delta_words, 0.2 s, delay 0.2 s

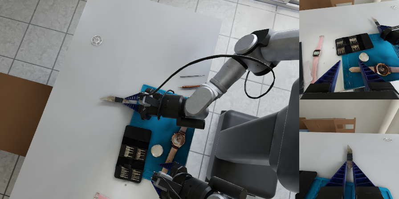R -91 954 209, -94 31 17, 18 0 98, 20. L 26 887 -62, -64 71 29, 41 0 91, 60. Camera 972, 0 98 22, 100 0 0

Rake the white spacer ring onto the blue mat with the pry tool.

R left 2 up 18 away 18 cw 1 tipright 2 close 5 L right 0 tipaway 0 open 1
